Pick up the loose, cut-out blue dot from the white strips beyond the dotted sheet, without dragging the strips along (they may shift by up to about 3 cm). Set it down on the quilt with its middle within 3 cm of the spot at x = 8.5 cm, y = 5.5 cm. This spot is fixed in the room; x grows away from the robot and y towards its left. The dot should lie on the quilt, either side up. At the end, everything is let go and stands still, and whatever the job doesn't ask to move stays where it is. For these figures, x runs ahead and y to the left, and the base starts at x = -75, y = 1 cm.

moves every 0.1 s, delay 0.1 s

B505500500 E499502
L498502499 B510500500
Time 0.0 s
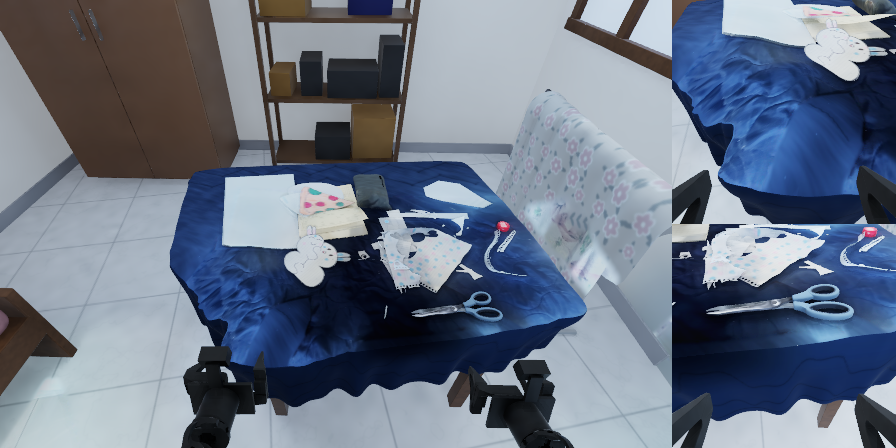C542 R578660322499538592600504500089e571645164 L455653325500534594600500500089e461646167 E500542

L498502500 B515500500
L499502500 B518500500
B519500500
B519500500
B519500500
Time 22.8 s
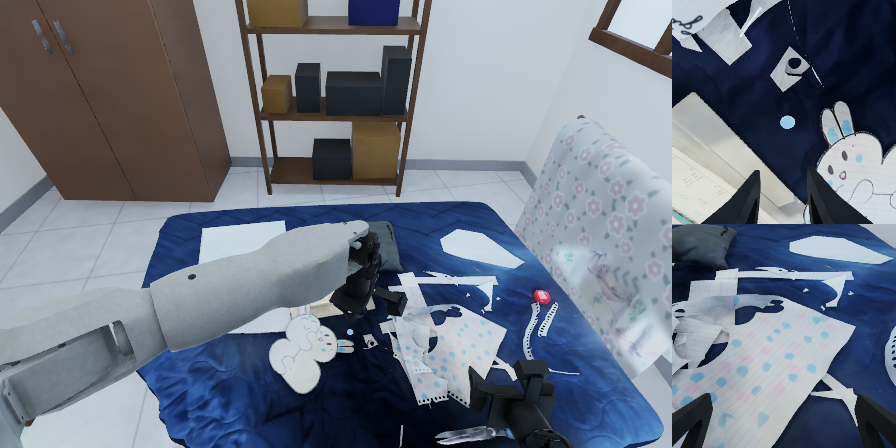C543 R577663320498539592600504500089e571648162 L509662349501600502458502409029e418601290 E500542

hold
hold
hold
hold
hold
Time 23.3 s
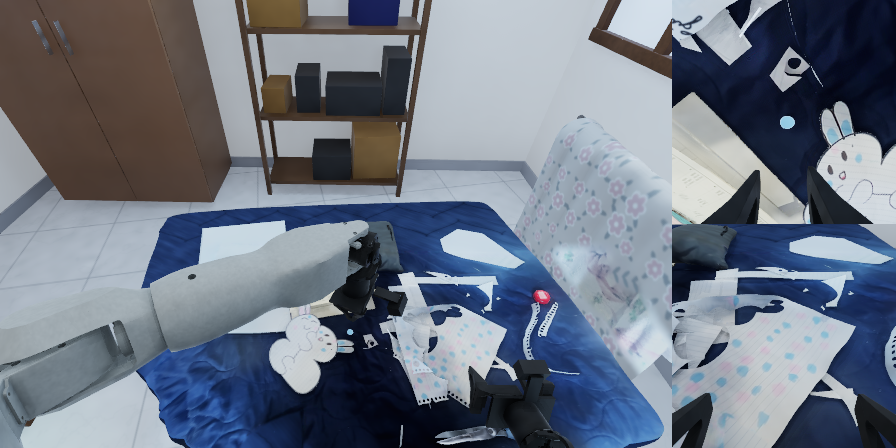C543 R577663320498539592600504500089e571648162 L509662349501600502458502409029e418601290 E500542

hold
hold
hold
hold
hold
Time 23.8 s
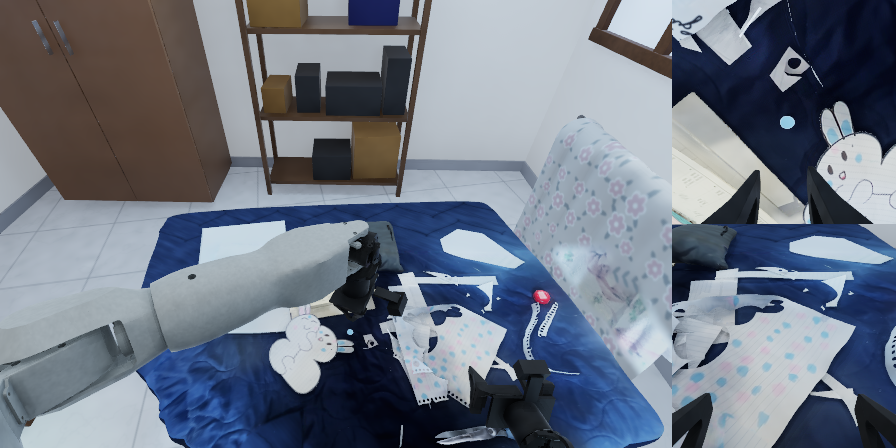C543 R577663320498539592600504500089e571648162 L509662349501600502458502409029e418601290 E500542

done
